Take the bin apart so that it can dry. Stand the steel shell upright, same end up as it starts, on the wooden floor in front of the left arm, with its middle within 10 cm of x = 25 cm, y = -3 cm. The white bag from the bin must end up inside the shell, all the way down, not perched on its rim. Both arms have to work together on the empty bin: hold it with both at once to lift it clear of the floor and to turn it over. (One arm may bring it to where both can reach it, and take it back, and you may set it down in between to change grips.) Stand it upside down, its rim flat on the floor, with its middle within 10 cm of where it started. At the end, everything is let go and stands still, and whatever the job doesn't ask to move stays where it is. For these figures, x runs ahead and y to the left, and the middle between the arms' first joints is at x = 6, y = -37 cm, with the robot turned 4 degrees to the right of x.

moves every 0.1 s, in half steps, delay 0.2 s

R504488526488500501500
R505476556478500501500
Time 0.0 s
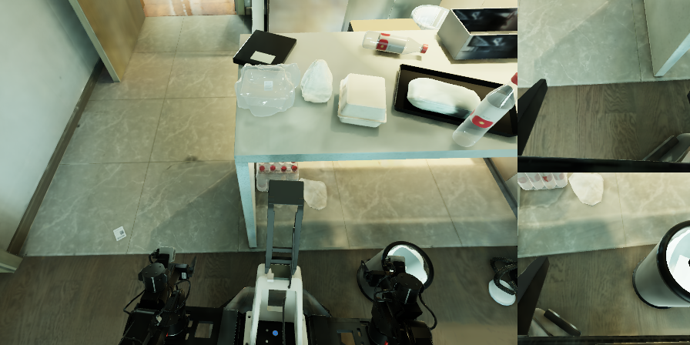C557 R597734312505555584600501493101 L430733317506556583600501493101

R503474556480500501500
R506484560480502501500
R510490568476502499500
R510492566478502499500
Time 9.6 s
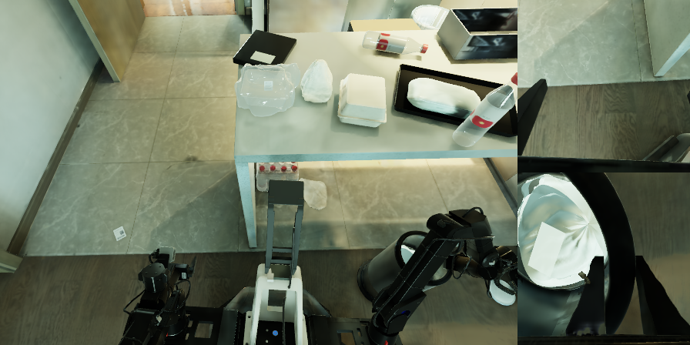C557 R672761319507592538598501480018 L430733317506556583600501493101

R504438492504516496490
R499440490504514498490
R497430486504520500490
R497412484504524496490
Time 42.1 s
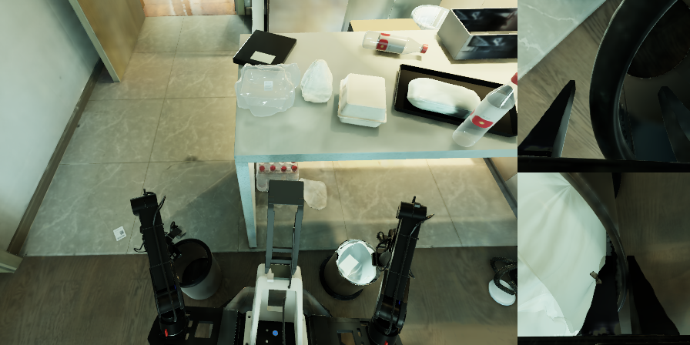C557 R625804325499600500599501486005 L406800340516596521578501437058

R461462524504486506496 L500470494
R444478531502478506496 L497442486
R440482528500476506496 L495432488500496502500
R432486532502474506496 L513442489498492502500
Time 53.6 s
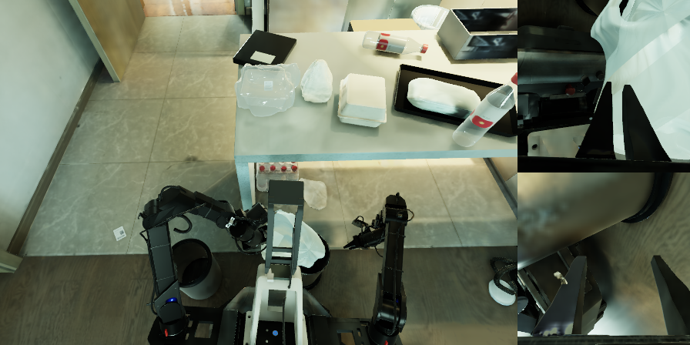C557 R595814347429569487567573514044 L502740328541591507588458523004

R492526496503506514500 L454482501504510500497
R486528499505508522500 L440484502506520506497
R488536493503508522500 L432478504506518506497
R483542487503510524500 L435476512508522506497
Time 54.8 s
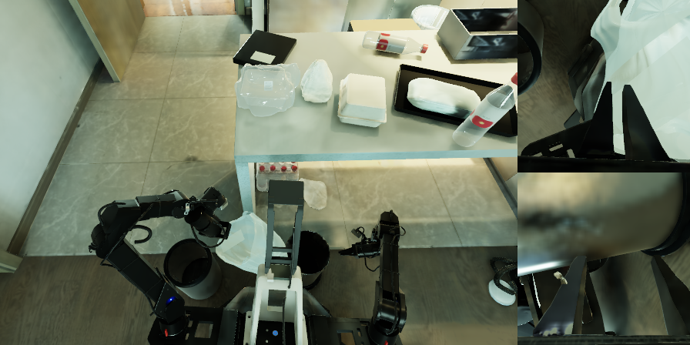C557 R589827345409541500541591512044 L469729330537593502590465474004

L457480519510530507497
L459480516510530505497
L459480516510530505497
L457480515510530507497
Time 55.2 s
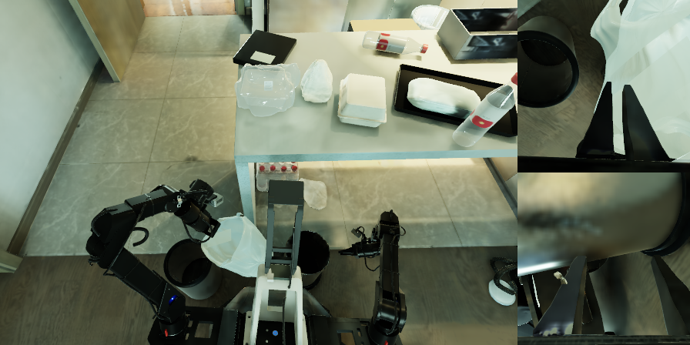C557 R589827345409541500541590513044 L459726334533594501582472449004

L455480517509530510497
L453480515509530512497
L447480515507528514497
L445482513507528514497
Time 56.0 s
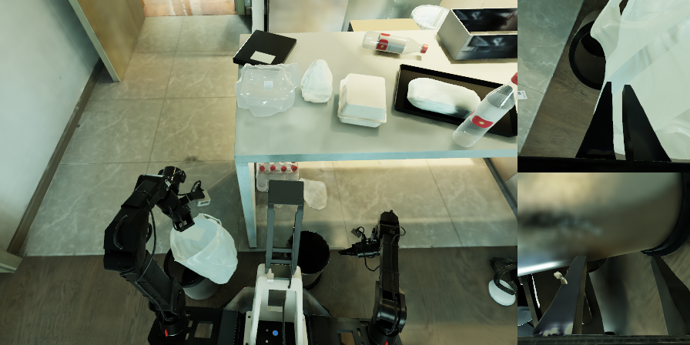C557 R589827345409541500541590513044 L438718339518598501546492412004

L442494503499496514497
L454500503499496510497
L462502500498496508497
L466504500498496508497
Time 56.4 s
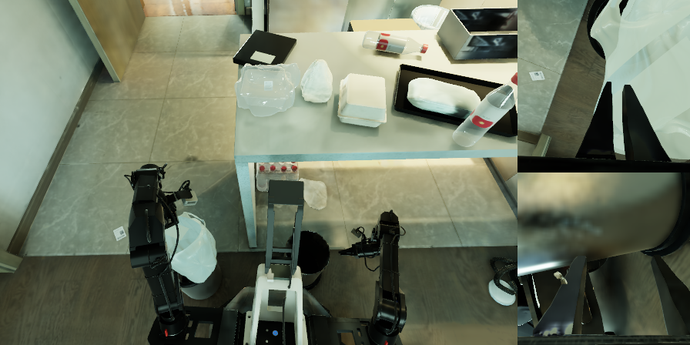C557 R589827345409541500541590513044 L425717340508600501543497410004

L472504500
L478502501500498504497
L482502499
L484502499498500504497
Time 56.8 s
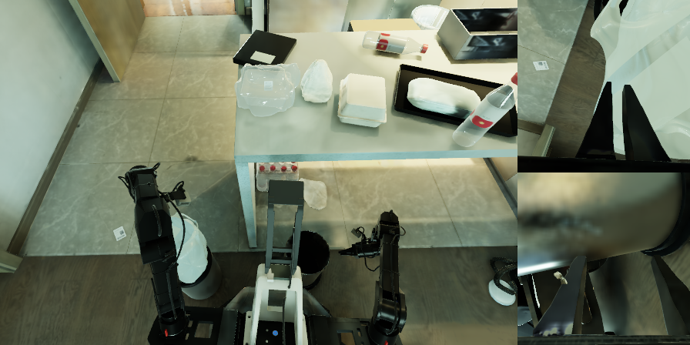C557 R589827345409541500541590513044 L419717340503600501543499410004

L484504501
L484504501
L486502501500498502497
L492502500
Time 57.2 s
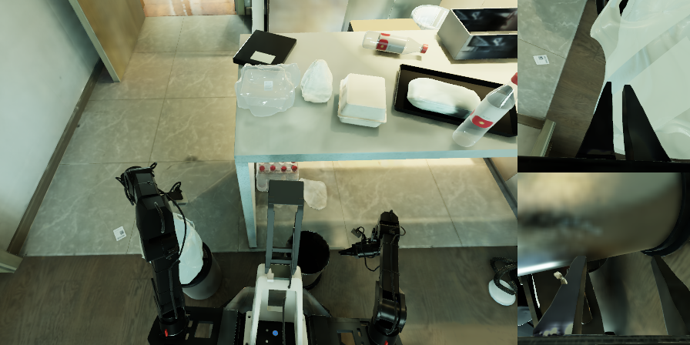C557 R589827345409541500541590513044 L416718340501600500543499410004

hold
hold
hold
hold
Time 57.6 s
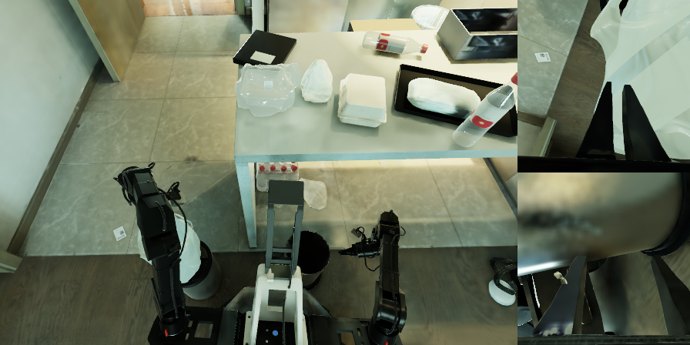C557 R589827345409541500541590513044 L414718340500600501544501410004

L500524500
L500548500
L504564498
L506568496
L506574496
L506576494
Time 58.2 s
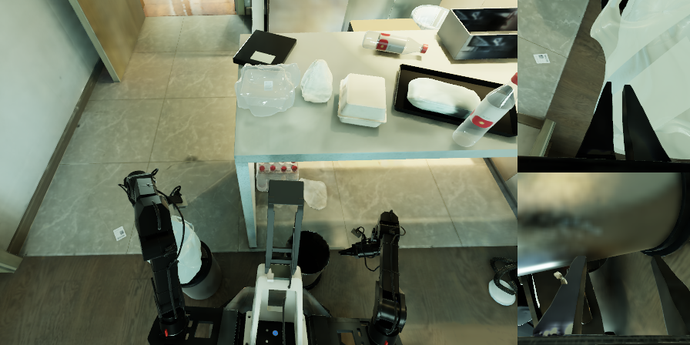C557 R589827345409541500541590513044 L414727341499600501545501410004

L506574494
L504574494
L504576494
L504578492
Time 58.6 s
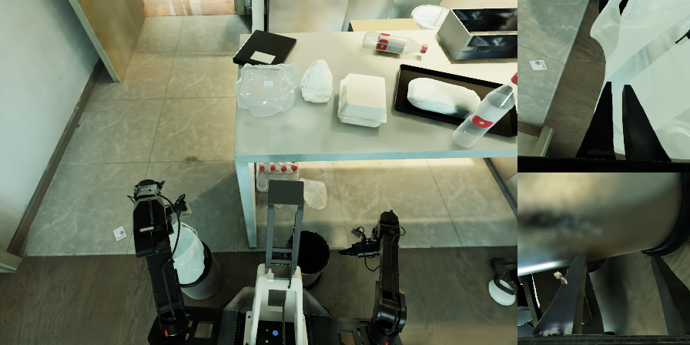C557 R589827345409541500541590513044 L414741341499600502544502410004

L506552494
L506552494
L504562498
L504576494
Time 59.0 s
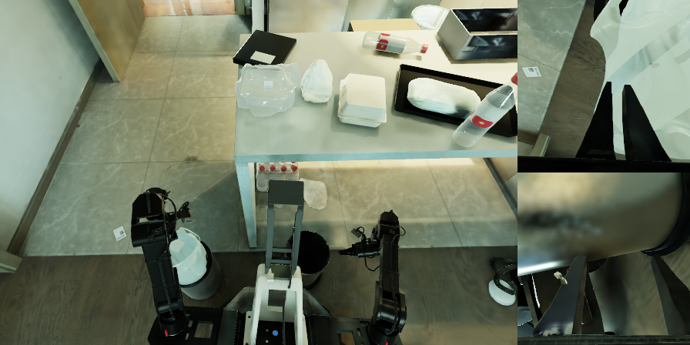C557 R589827345409541500541590513044 L414754341500600501544501410004

L505552490
L504552492
L502564498
L504578496
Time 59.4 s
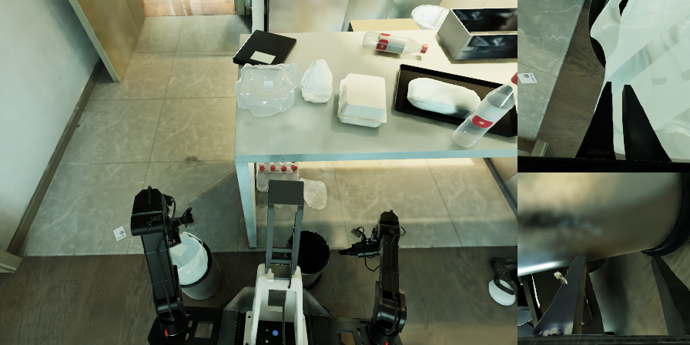C557 R589827345409541500541590513044 L414765340500600501544501410004

L505552490
L506552492
L504562498
L504574494
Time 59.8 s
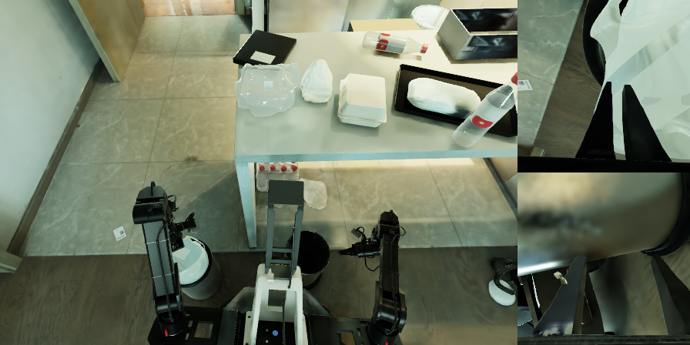C557 R589827345409541500541590513044 L414777340500600501544501410004

L503548490
L504540494
L504540498
L504542498
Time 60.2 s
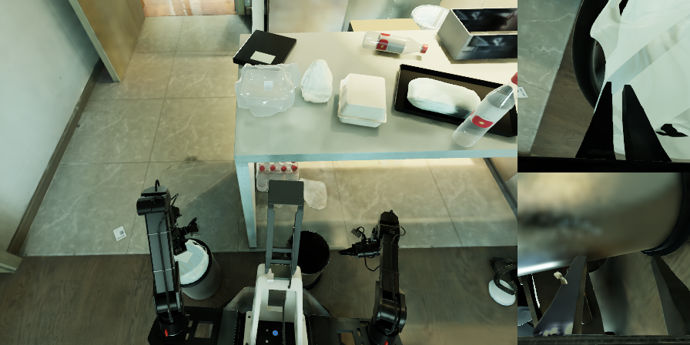C557 R589827345409541500541590513044 L414788340500600501544501410004

L504528494
L504522496
L502520498
L502520498
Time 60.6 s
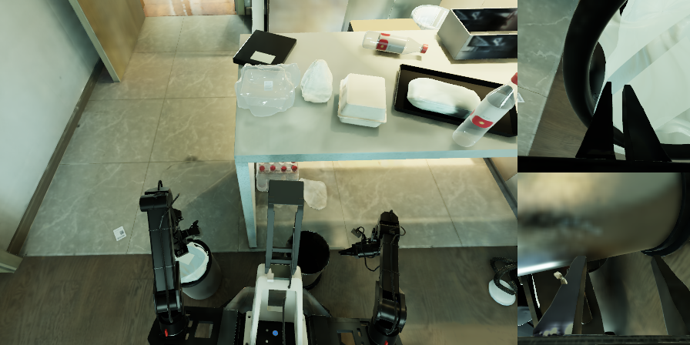C557 R589827345409541500541590513044 L414794340500600500544500410004

L502518496
L504516498
L504514498
L506508494498500500514
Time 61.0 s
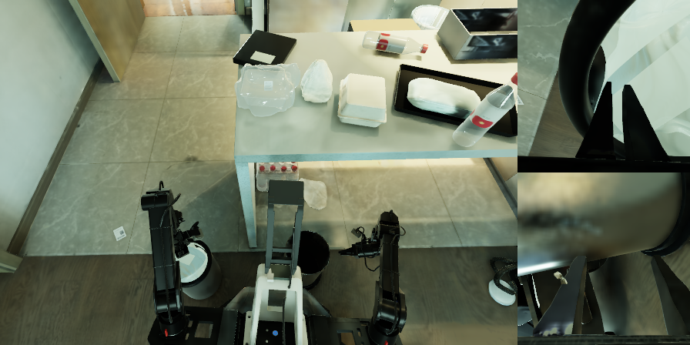C557 R589827345409541500541590513044 L414798340500600501544501410004

L507502490498500500510
L506500492500502500506
L504500496
hold
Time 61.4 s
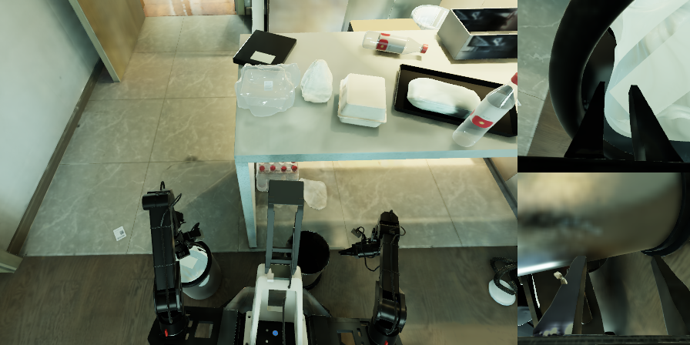C557 R589827345409541500541590513044 L415799339500600500544500410014

hold
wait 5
L502472496
L504442494
L510422499502496498500
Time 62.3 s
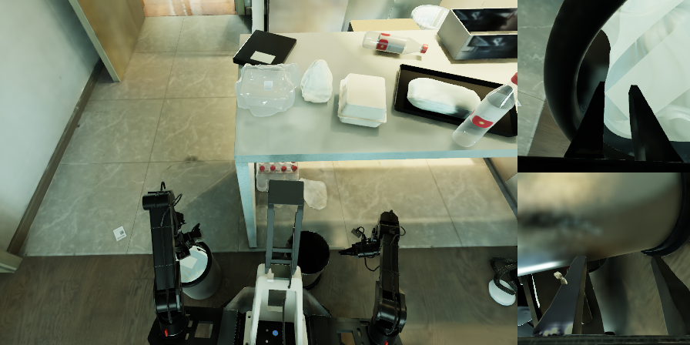C557 R589827345409541500541590513044 L415799339500600500544500410014

L514418503506492498500
L531432508510486495530
L549446511512482491530
L569470508513482489518
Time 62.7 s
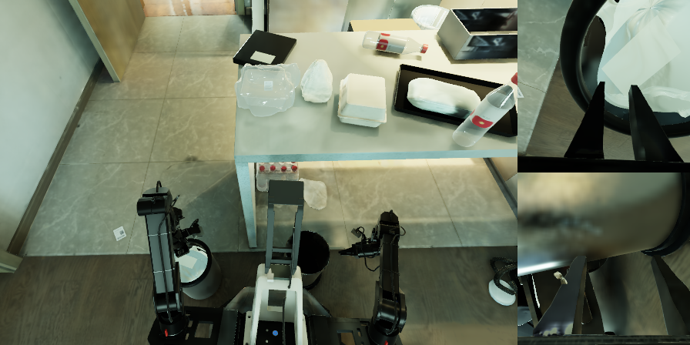C557 R589827345409541500541590513044 L418785338501600502548502412020

L574484502513480489500
L564492500512486491500
L564498494510488493500
L572502492510486495500
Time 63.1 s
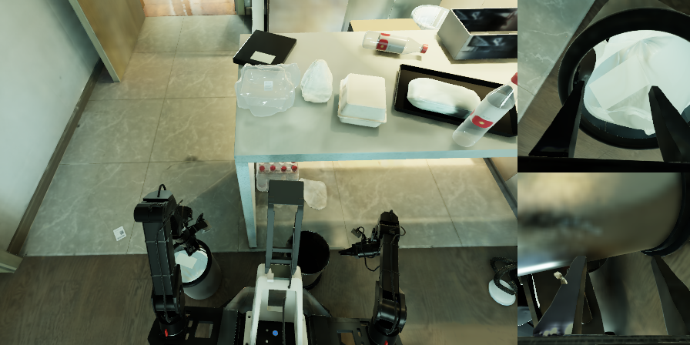C557 R589827345409541500541590513044 L430779340506599512561506421044

L577504487508488494500
L579506485508490494500
L577510481506492498500
L579512477504492498500
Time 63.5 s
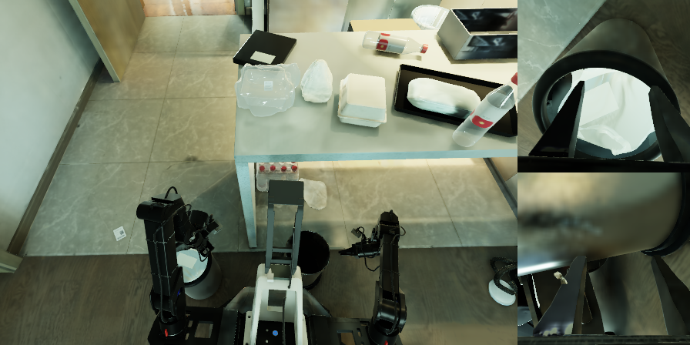C557 R589827345409541500541590513044 L443779339507598520571510430044

L553508483
L553508485502498498500
L559510487504490500500
L579514481502492498500
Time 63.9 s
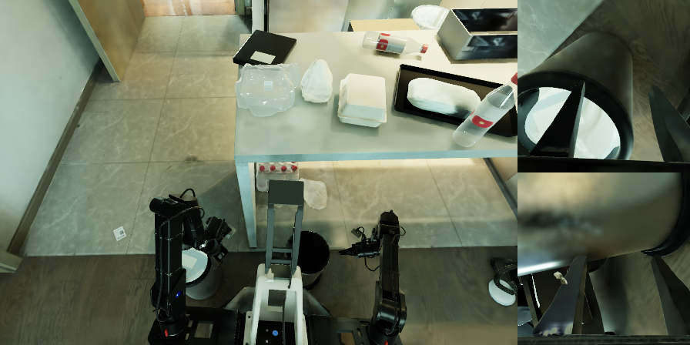C557 R589827345409541500541590513044 L455781336507597523575510434044

L556510491
L556510493500498498500
L562512492502490502500
L582514491502492500500
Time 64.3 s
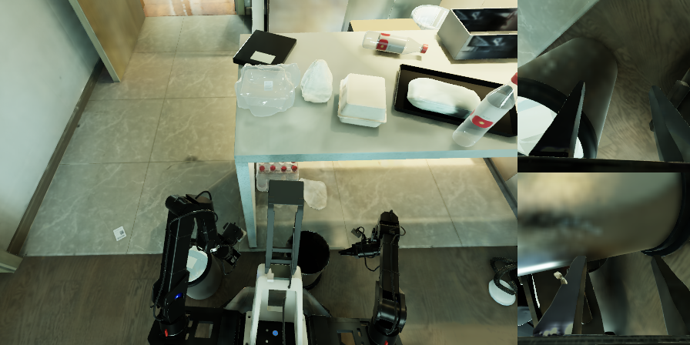C557 R589827345409541500541590513044 L466783333505597525579511440044

L556510493
L554508499498496498500
L562508502498488500500
L582508503498490498500
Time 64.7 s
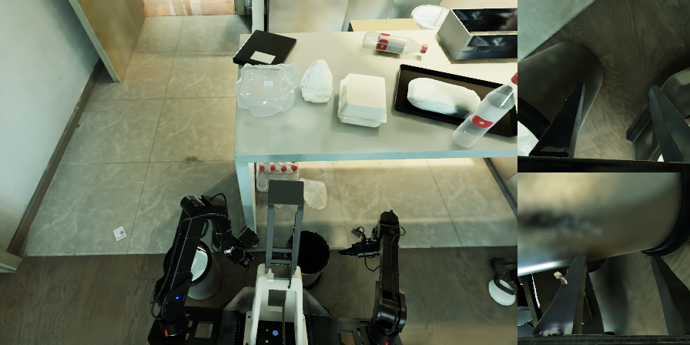C557 R589827345409541500541590513044 L478785331502597526583513446044

L556506501
L554504507498494498500
L563506510498488498500
L581504513498486496500
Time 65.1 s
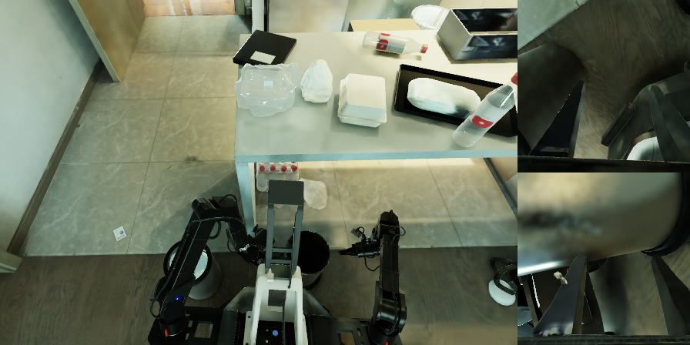C557 R589827345409541500541590513044 L489786331501597525587512451044

L581502515496488496500
L579500519494488496500
L571500522494486494500
L569498522494488494500
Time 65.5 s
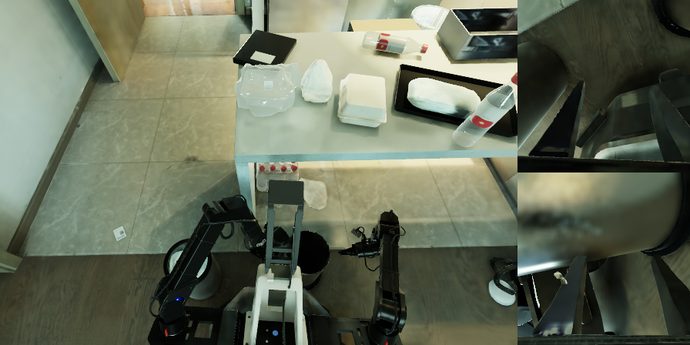C557 R589827345409541500541590513044 L503787334500598522591509460044

L563496520494488494500
L557494519496490494500
L537496514498494496500
L531496510498494496500
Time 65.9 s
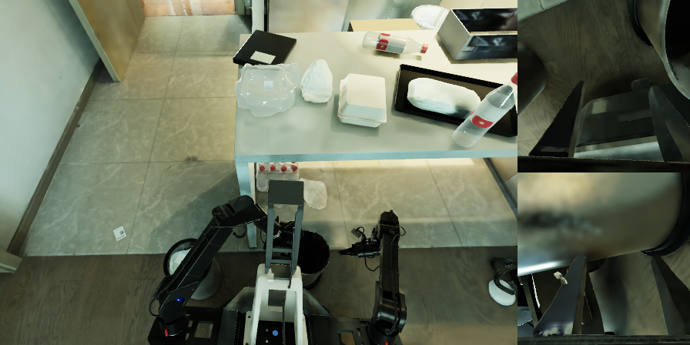C557 R589827345409541500541590513044 L515787337501598518595505468044

L527496508496492498500
L527496508496494496500
L524496507498496496500
L518498507498496498500
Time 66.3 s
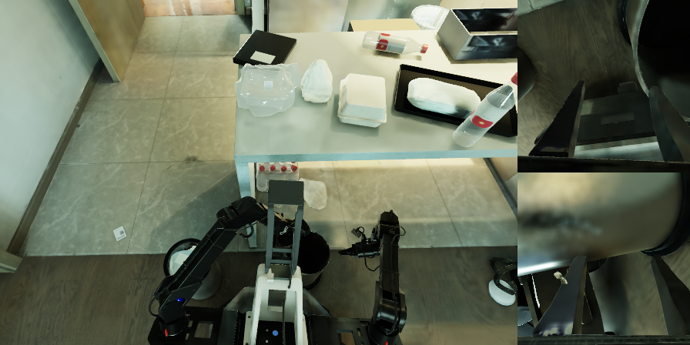C557 R589827345409541500541590513044 L521786339502599516596503472044

L518498505498496498500
L516498505
L516498505498496498500
L514498503
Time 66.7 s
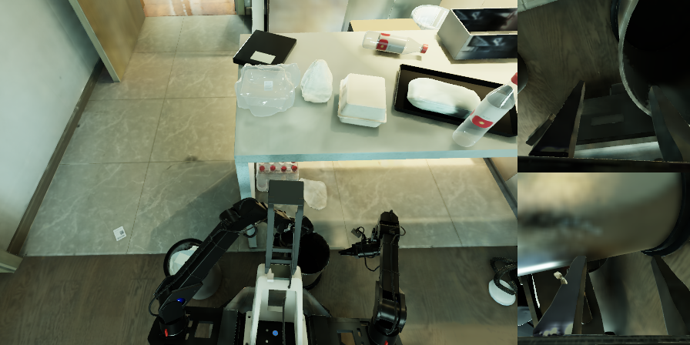C557 R589827345409541500541590513044 L524785341503599515597501475044

L508498502
hold
hold
hold
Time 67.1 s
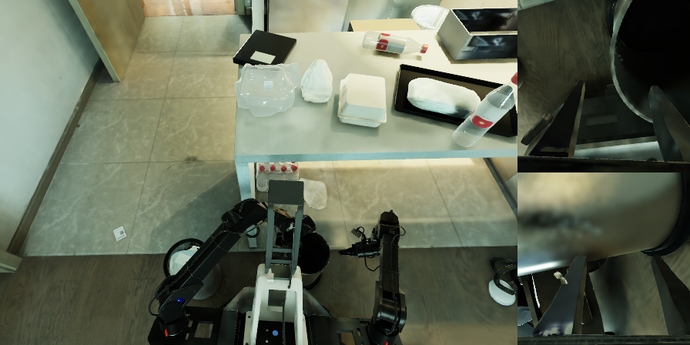C557 R589827345409541500541590513044 L526785341503599515597500476044

L498526504
L496546506
L492550508
L490544505
L494536504
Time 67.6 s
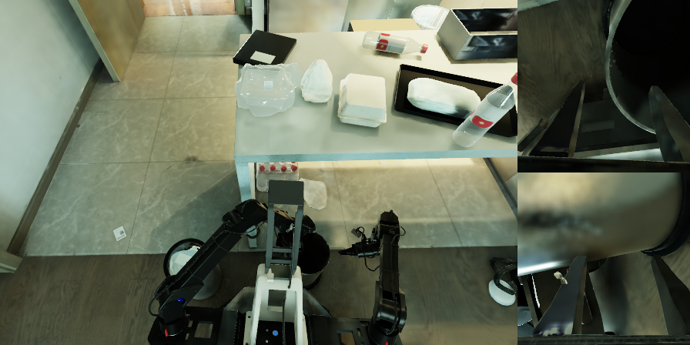C557 R589827345409541500541590513044 L527789342504599515597499477044

L496530504
L496522504
L496518502
L498518504
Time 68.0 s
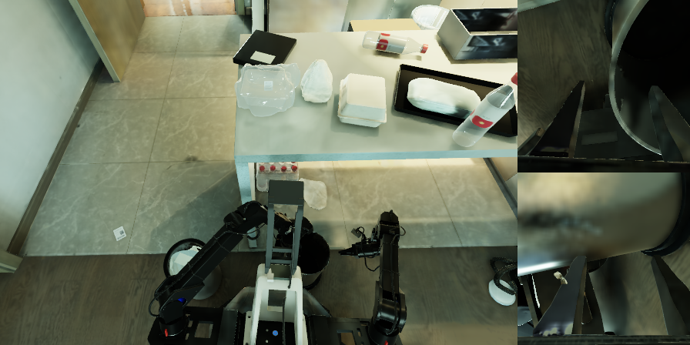C557 R589827345409541500541590513044 L526796342504599514597500477044

L498518504
L498518506
L500518506
L500514506
